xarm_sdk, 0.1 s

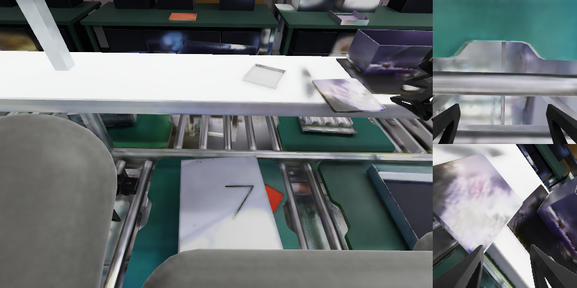R 482 -354 414, 85 26 -45, 51 -61 61, 45. L 386 350 61, 0 -29 -96, -100 0 0, 85. Base. Camera 64 62 666, 70 0 -71, 1 -100 1
right.set_servo_cartesian([482.1, -354.2, 414.0, 126.7, -40.7, 81.3])
right.set_gripper_position(427)
left.set_servo_cartesian([386.1, 350.0, 60.9, 179.7, -16.9, -89.9])
left.set_gripper_position(800)
base.move(0.0, 0.0, 0.0)

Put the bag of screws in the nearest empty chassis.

right.set_servo_cartesian([473.0, -356.5, 403.5, 120.5, -34.0, 89.3])
right.set_gripper_position(439)
left.set_servo_cartesian([385.9, 350.3, 61.1, 179.6, -16.9, -89.9])
left.set_gripper_position(809)
